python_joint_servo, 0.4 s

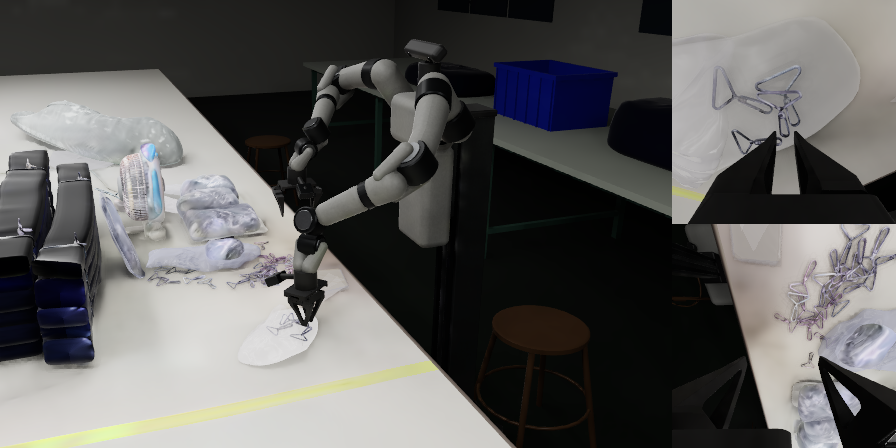R joints -53 74 -74 -141 -6 59 -57, 306 -189 152, 0 -1 -100, 100 -3 0, 89. L joints -52 43 -72 -85 38 59 -23, 411 236 21, -1 0 -100, -77 -63 1, 22. Camera 857 1705 830, -31 -89 -34, -94 33 0
right.servo_j([-0.925, 1.283, -1.289, -2.454, -0.108, 1.022, -0.991])
right.gripper.move(0.089)
left.servo_j([-0.905, 0.743, -1.265, -1.485, 0.656, 1.021, -0.400])
left.gripper.move(0.022)

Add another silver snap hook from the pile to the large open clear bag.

left.servo_j([-0.905, 0.745, -1.261, -1.483, 0.654, 1.017, -0.405])
left.gripper.move(0.023)
